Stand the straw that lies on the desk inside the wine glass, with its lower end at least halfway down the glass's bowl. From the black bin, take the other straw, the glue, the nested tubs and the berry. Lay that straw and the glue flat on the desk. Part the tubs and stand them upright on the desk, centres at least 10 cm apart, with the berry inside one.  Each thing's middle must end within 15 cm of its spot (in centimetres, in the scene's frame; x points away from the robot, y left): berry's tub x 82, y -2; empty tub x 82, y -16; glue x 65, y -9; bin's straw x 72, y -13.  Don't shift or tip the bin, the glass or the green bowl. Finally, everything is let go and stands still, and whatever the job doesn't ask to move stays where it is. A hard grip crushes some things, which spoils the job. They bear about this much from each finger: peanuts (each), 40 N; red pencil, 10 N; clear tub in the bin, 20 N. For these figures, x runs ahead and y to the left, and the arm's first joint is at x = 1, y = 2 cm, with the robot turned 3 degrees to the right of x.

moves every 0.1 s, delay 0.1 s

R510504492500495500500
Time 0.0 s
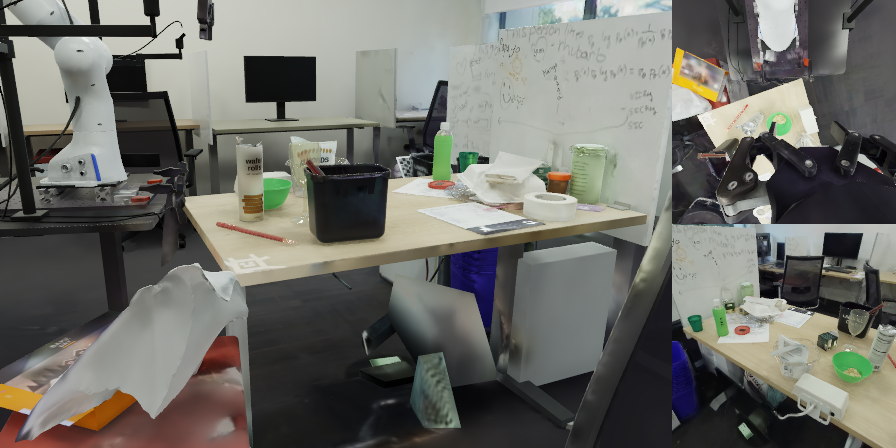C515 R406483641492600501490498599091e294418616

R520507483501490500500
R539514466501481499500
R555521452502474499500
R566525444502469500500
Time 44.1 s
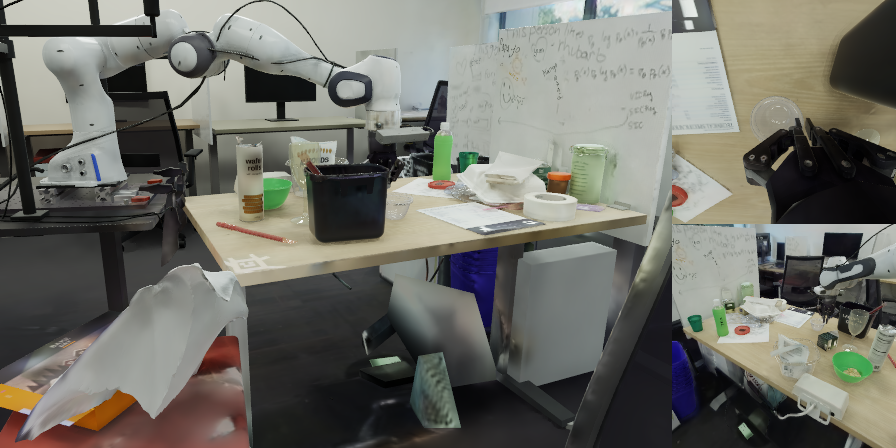C515 R527581592500600500410500456008e410491609

R498500500
R498500501
R498499501
R498498502
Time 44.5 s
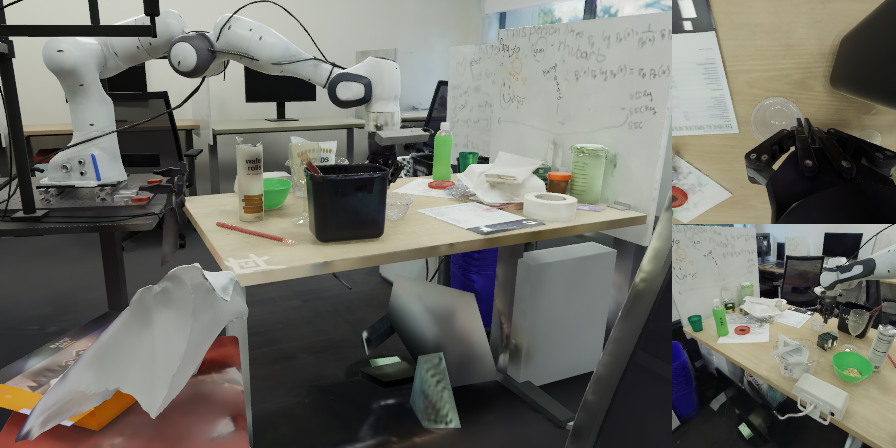C515 R527582592500600500410500456009e410490609

R498497502
R499496502
R499497501
hold
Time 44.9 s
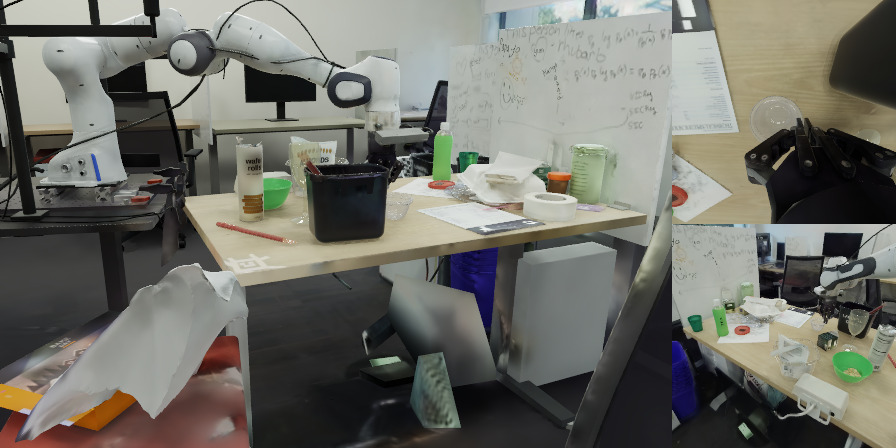C515 R527581592500600500410500456009e410489609

hold
hold
hold
R500501500500500500507
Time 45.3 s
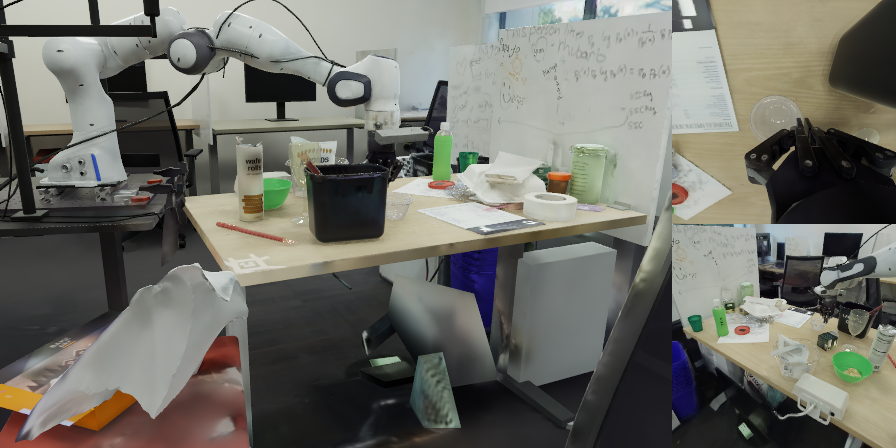C515 R527581592500600501410500456009e410489609

R501500500499500500507
R501500500499500500505
hold
hold
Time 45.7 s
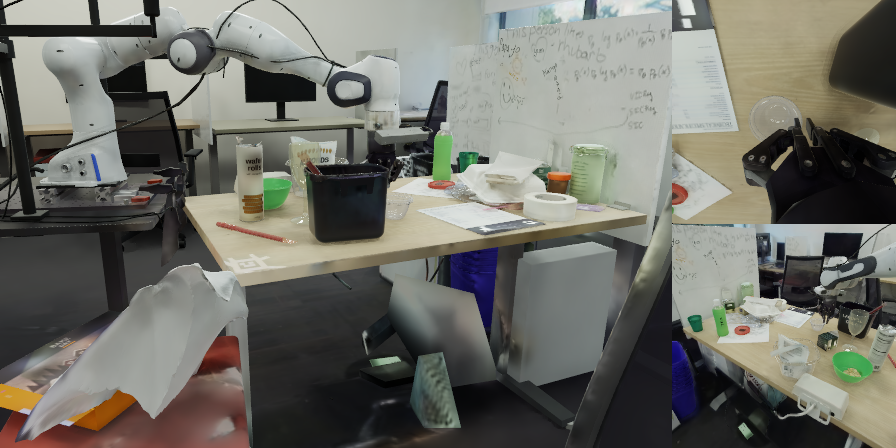C515 R527581593500600501410500456016e410489609

hold
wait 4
R501500498499500500492
R500500498499500500492
R500500498499500500495
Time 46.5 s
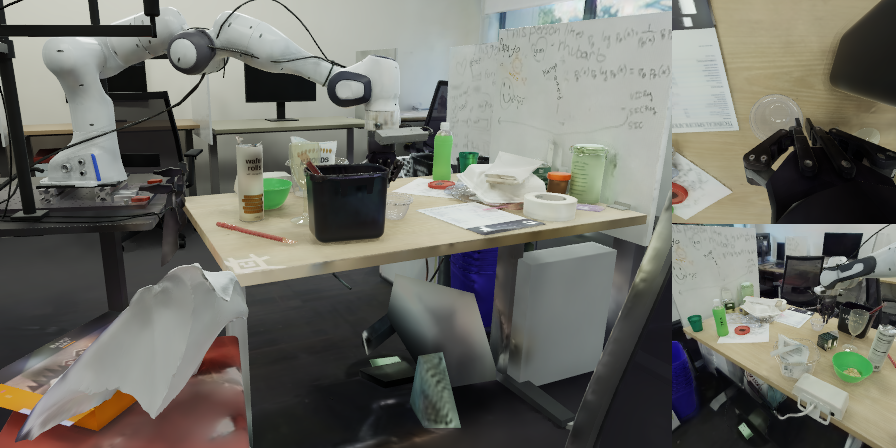C515 R527581593500600501410500456008e410489609

R500501498e500505500
R500501498e500505500
hold
hold
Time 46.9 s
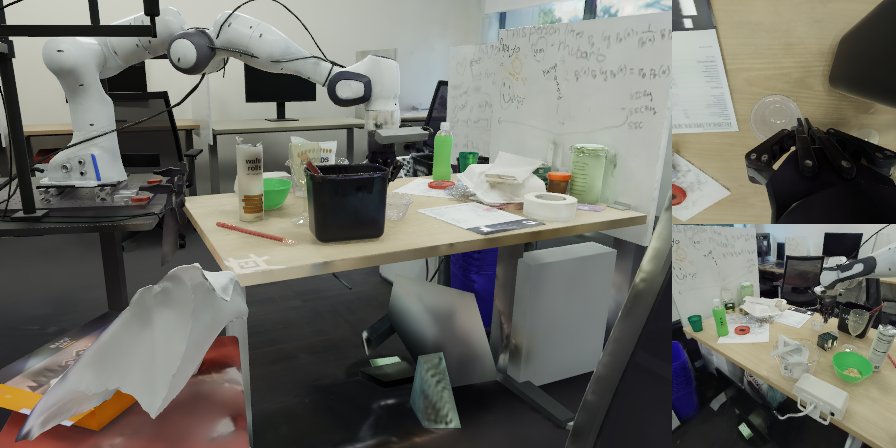C515 R527581592500600500411500455008e410489609

hold
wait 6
R500501500501501500507
R500501500501501500507
R500501500501501500505
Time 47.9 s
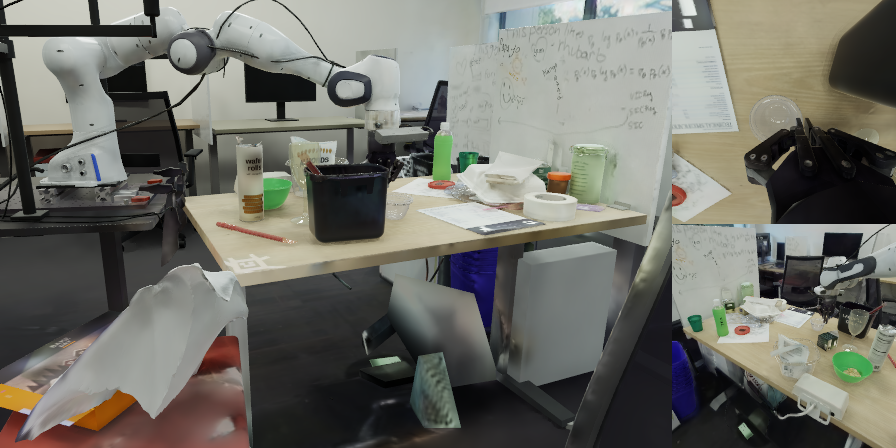C515 R527581592500600500410500456015e410489609

hold
hold
hold
hold
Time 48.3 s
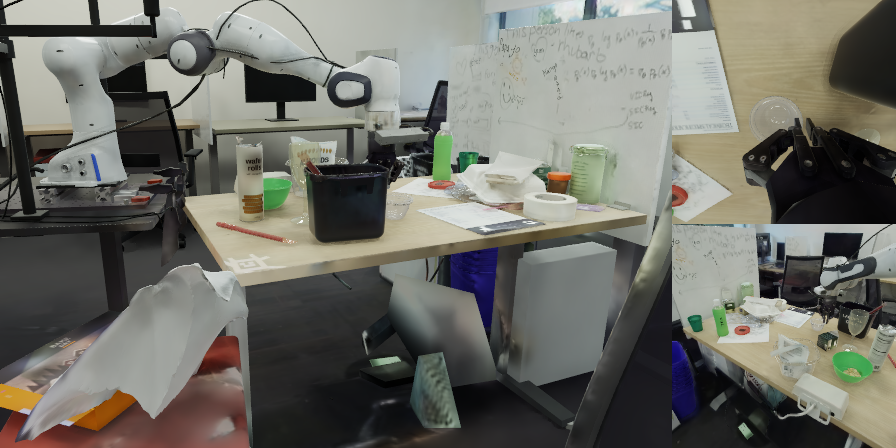C515 R527581592500600500410500456015e410489609

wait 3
R500499500500500501493
R500499500500500500493
R501500500500500500493e500502501
hold
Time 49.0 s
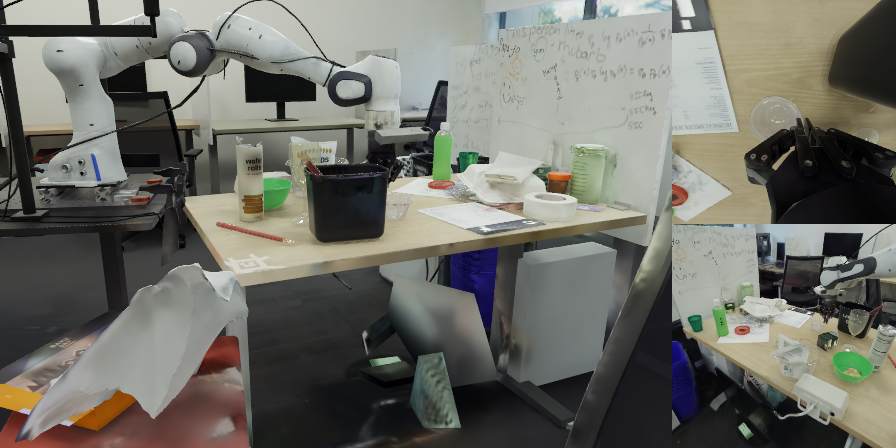C515 R527581592500600500410500456008e410490609

hold
hold
hold
hold
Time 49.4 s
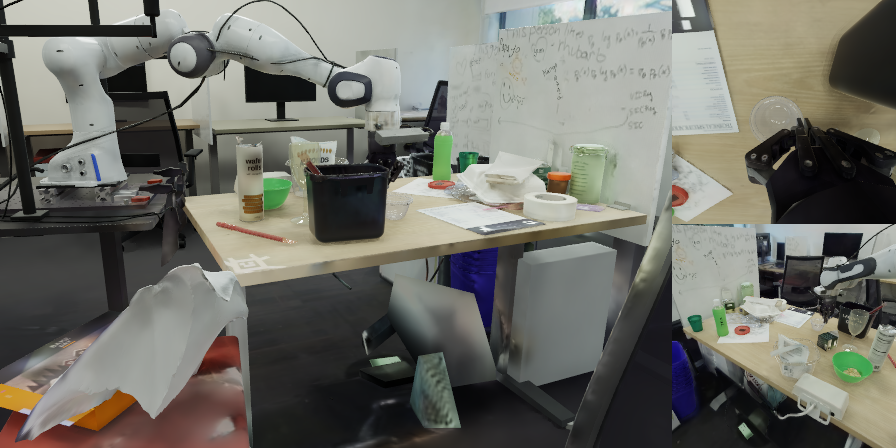C515 R527581592500600501410500457008e410491609

hold
hold
hold
hold
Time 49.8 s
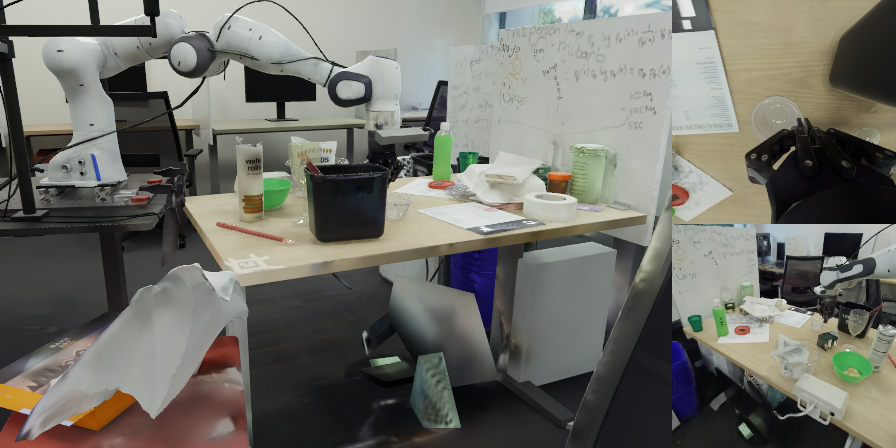C515 R527581592500600500410500457008e410491609

hold
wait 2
R500500500500499500506
R500500500500499500506
hold
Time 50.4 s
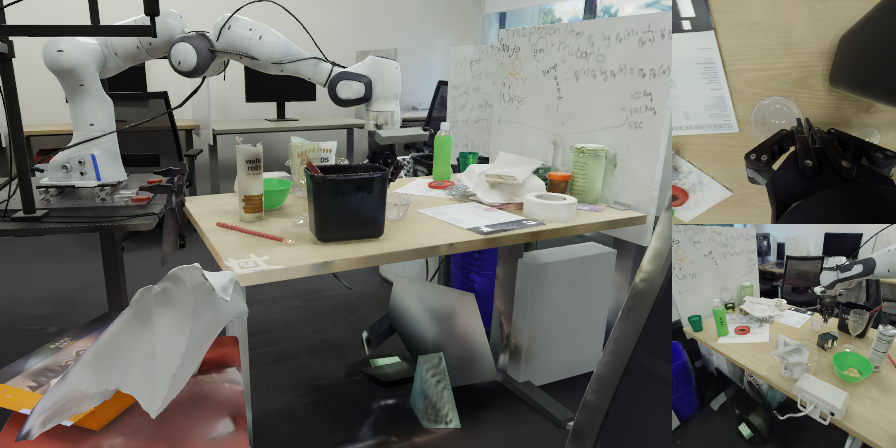C515 R527581592500600500410500457014e410491609

hold
hold
hold
hold
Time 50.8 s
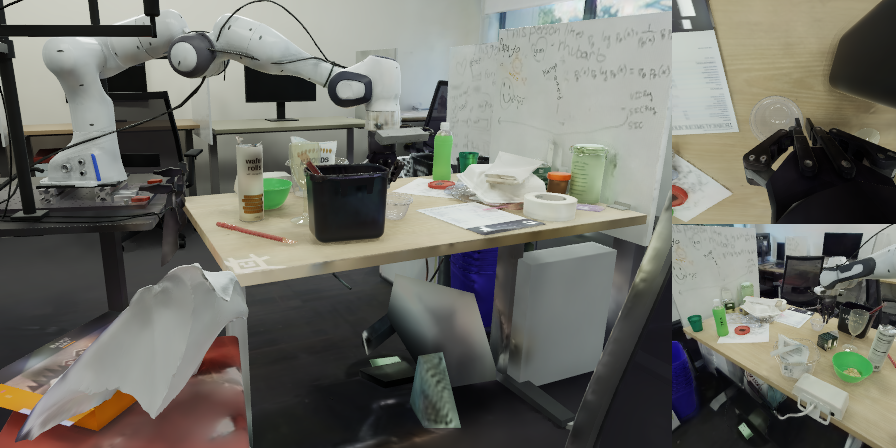C515 R527581592500600500410500456014e410491609

hold
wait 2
R500500500500500500493
R500500500500500500493
R500500500500500500495
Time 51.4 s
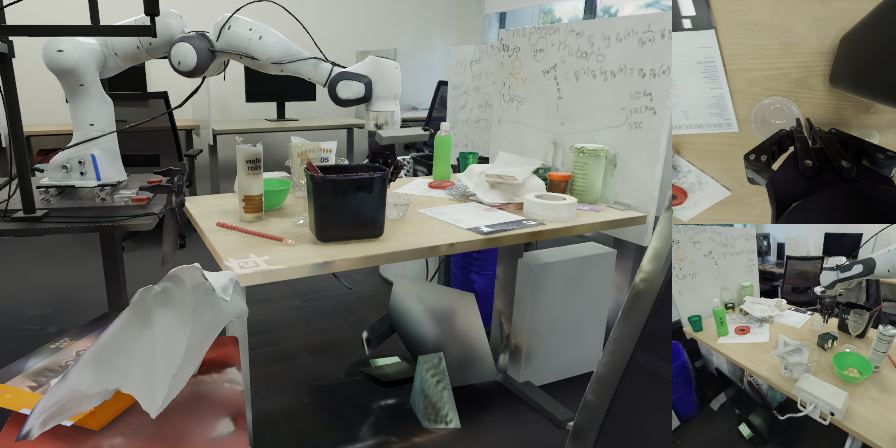C515 R527581592500600500410500456007e410491609

hold
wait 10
R500500500500500500507
R500500500500500500507
R500500500500500500505
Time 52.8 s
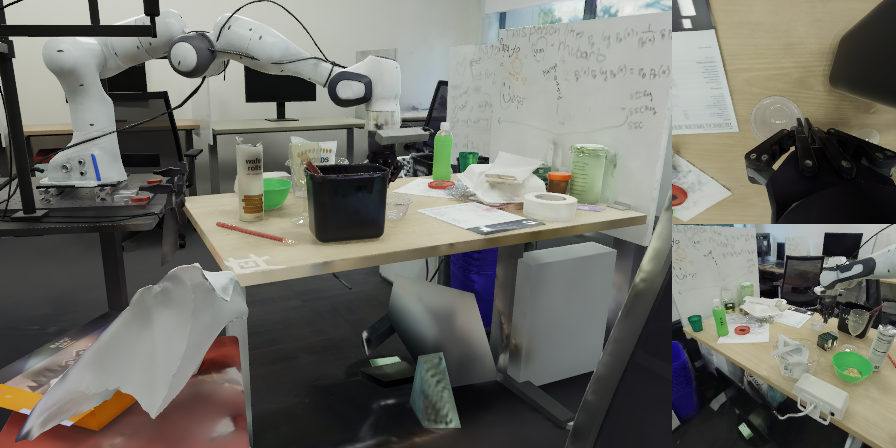C515 R527581592500600500410500456014e410491609

hold
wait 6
R500500500500500500493
R500500500500500500493
R500500500500500500495
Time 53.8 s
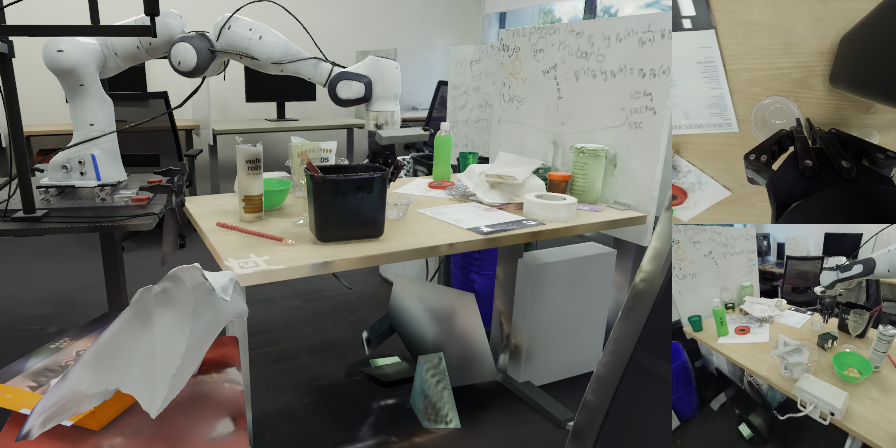C515 R527581592500600500410500456007e410491609

hold
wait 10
R500500500500500500507
R500500500500500500507
R500500500500500500505
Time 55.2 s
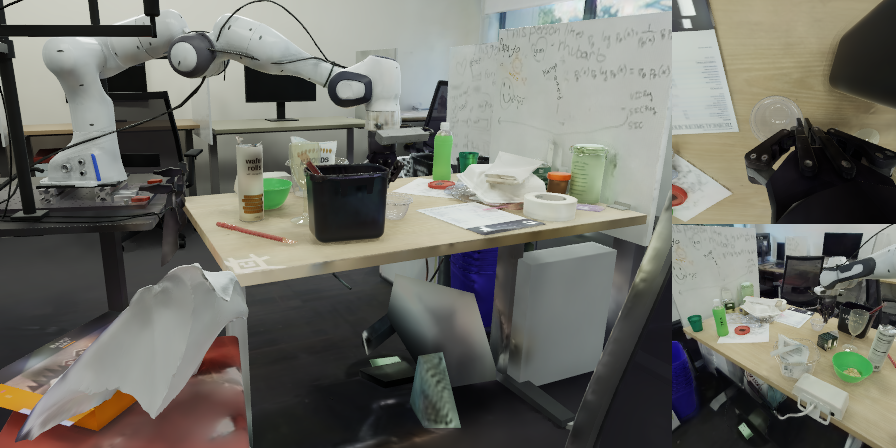C515 R527581592500600500410500456014e410491609

hold
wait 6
R500500500500500500492
R500500500500500500492
R500500500500500500495
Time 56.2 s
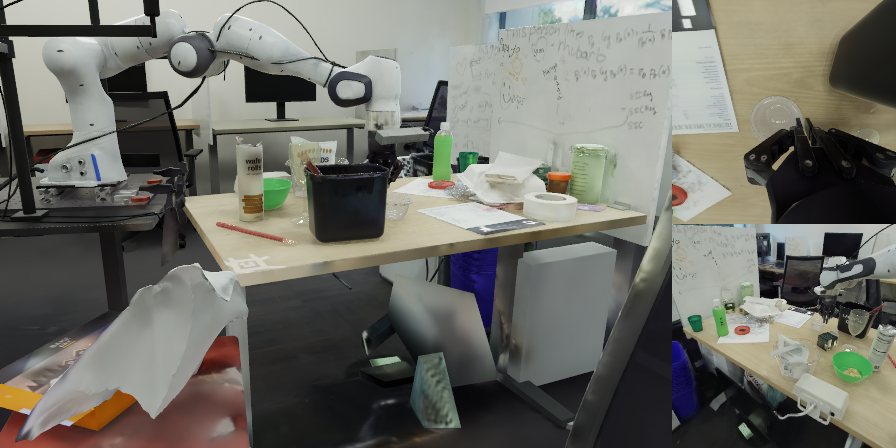C515 R527581592500600500410500456006e410491609

hold
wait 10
R500500500500500500507
R500500500500500500507
hold
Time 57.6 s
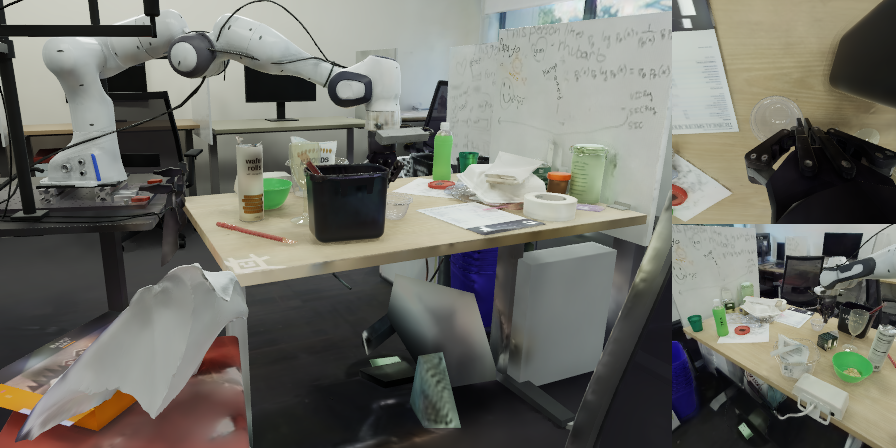C515 R527581592500600500410500456014e410491609

hold
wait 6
R500500500500500500492
R500500500500500500492
R500500500500500500495
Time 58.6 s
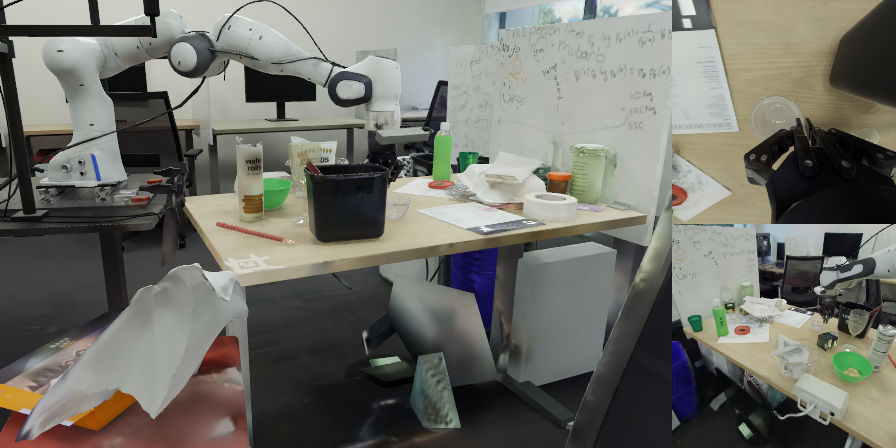C515 R527581592500600500410500456006e410491609

hold
hold
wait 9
R500500500500500500514
R500500500500500500506
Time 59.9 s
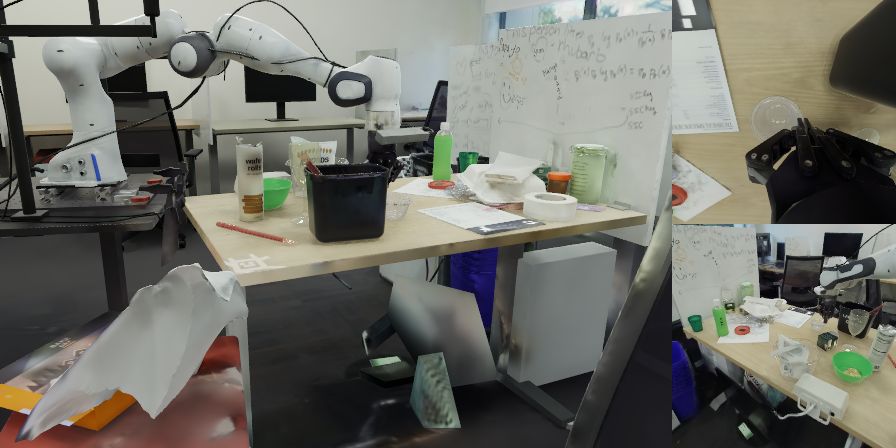C515 R527581592500600500410500456009e410491609

hold
R499500500500500500495
hold
hold
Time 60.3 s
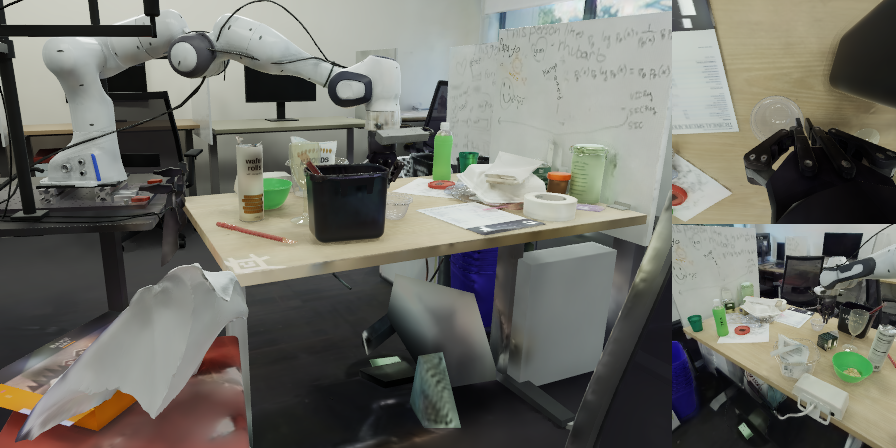C515 R527581592500600500410500456012e410491609

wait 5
R500499500500500500493
R500499500500500500493
R501498500500500500495
hold
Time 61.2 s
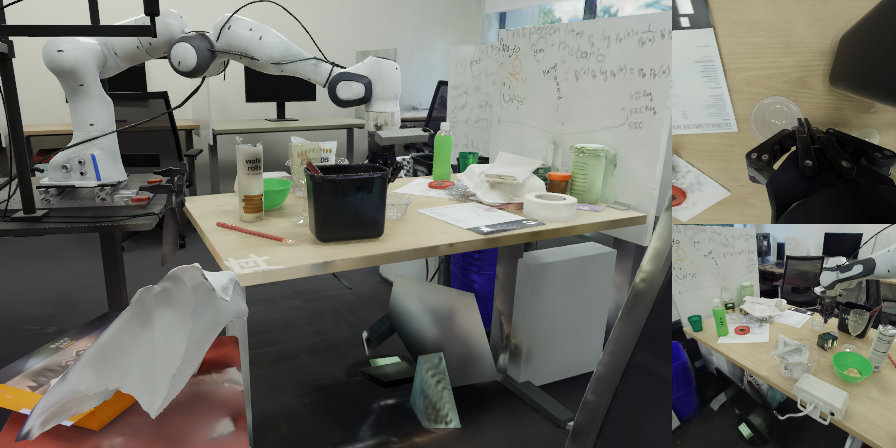C515 R527581592499600500410500456006e410491609

Re500497500
Re500497500
Re500497500
Re500497500
Re500497500
Re500497500
Re500497500
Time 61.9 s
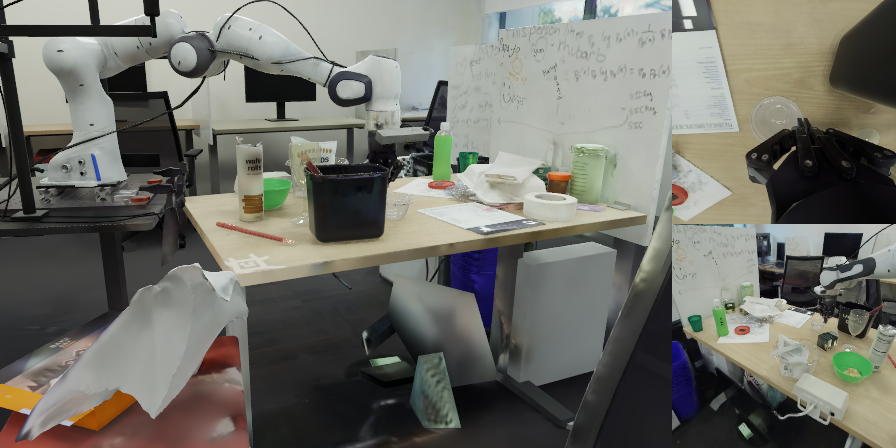C515 R527580592500600500410500456006e410491609

Re500497500
Re500497500
Re500497500
R500502500e500497500
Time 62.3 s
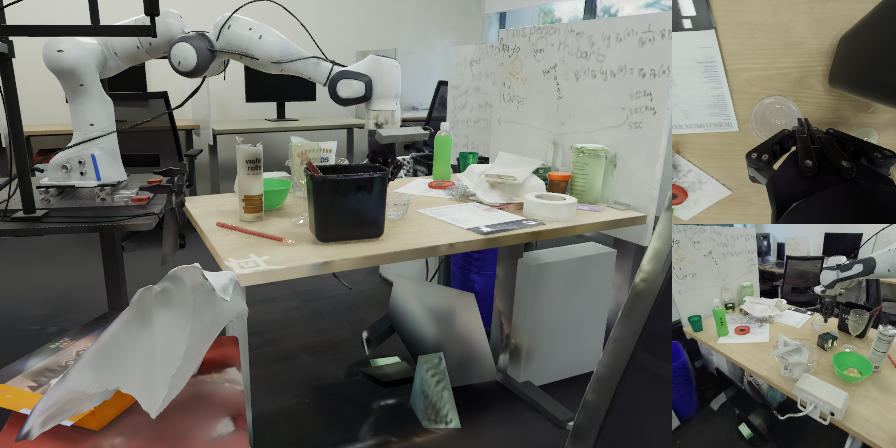C515 R527580592499600500410499456006e410491609

R500502500e500497500
R500502500
R500502500
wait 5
R501493500
R501485500
R501474500
R501464501
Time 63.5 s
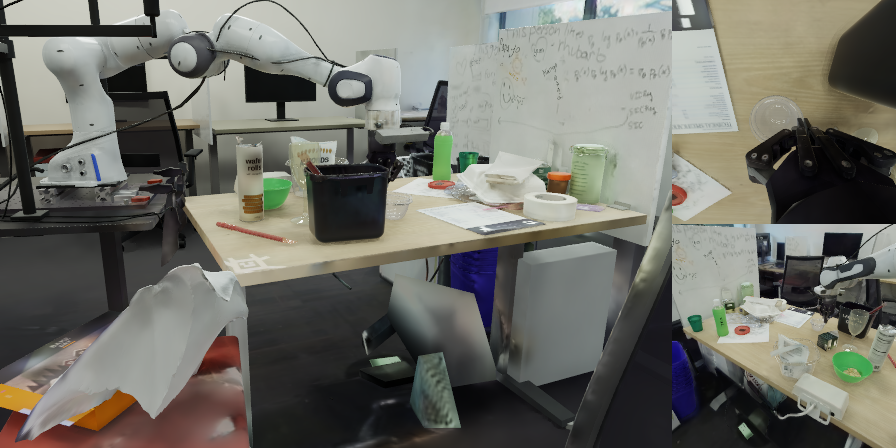C515 R527579592500600500410500456006e410490609

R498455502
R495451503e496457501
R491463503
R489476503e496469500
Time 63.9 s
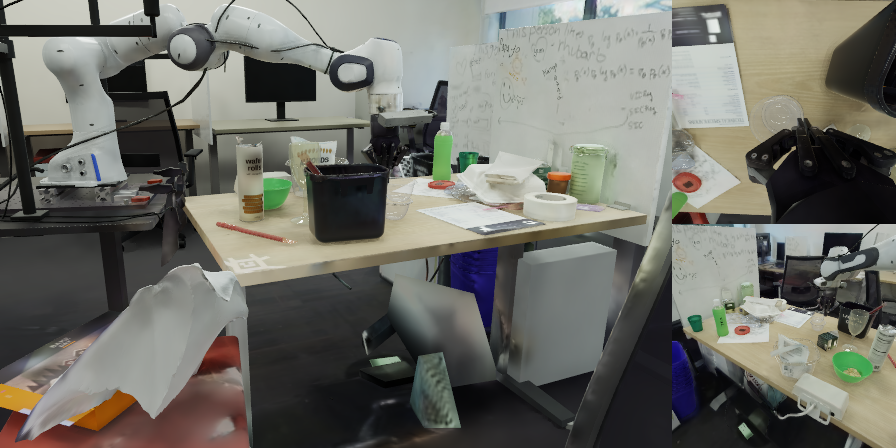C515 R530567592502600500410502456005e410485609

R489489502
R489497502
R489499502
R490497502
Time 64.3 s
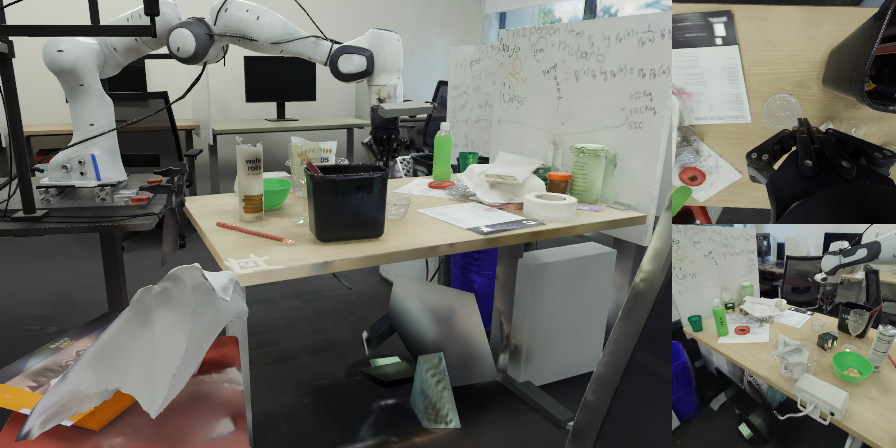C515 R529566593501600500410501456005e409482609

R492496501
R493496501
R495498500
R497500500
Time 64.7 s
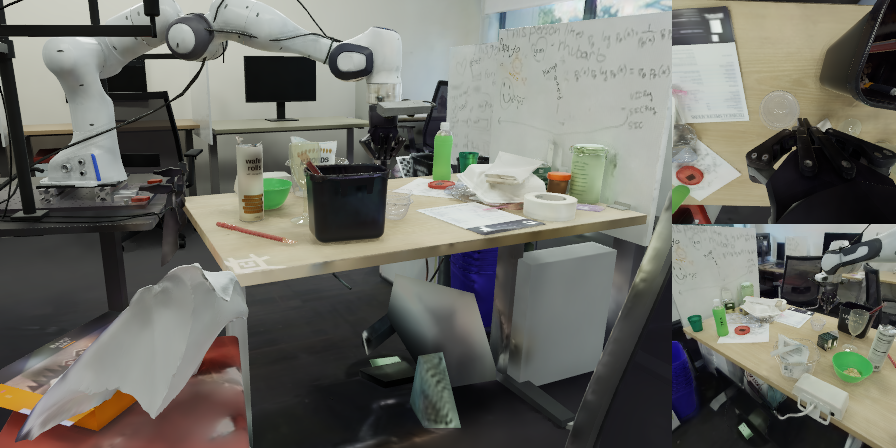C515 R527564593500600500411500455005e409480609

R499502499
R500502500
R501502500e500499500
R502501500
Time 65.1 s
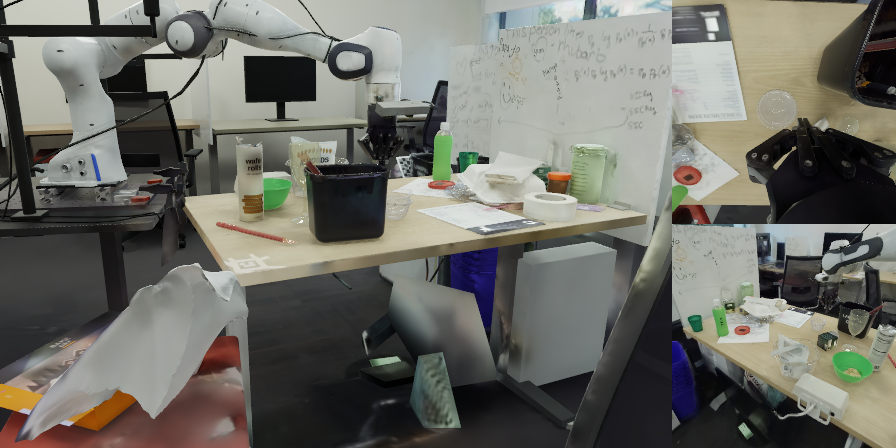C515 R526565593499600500410499456005e409479609

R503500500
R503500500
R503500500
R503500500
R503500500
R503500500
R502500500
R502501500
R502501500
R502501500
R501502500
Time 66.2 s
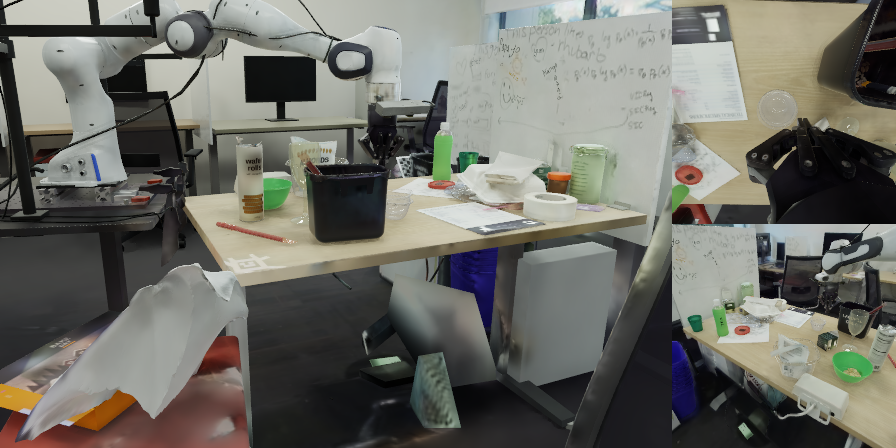C515 R527564593499600500410500456005e409479609

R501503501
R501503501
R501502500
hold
